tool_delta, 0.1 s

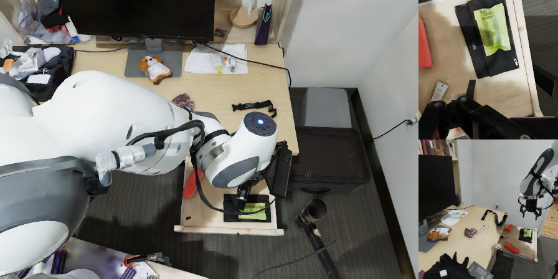R 106 810 227, 1 99 -14, -28 -13 -95, 87. Camera 928, 0 89 45, 100 0 0

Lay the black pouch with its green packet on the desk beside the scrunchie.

R525490534502499488501
